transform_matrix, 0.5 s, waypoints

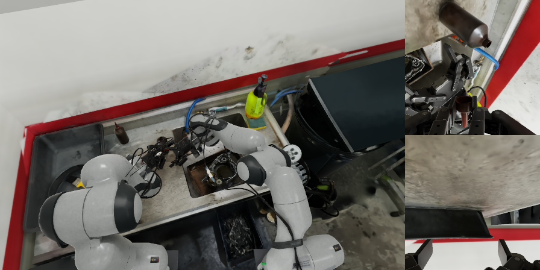R 517 243 112, -47 80 -37, -87 -50 1, 90. L 523 237 212, 76 -47 -45, 63 36 68, 25. Camera -93 42 1256, 56 0 -83, -2 -100 -1
right matrix: 0.179 -0.867 -0.465 0.517 -0.324 -0.498 0.804 0.243 -0.929 0.007 -0.370 0.112; gripper: 0.090
left matrix: 0.160 0.632 0.758 0.523 0.803 0.363 -0.473 0.237 -0.574 0.685 -0.449 0.212; gripper: 0.025

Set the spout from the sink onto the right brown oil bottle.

right matrix: 0.179 -0.869 -0.461 0.517 -0.328 -0.494 0.805 0.244 -0.928 0.008 -0.374 0.112
left matrix: 0.025 0.554 0.832 0.573 0.505 0.712 -0.488 0.256 -0.863 0.433 -0.262 0.207; gripper: 0.000
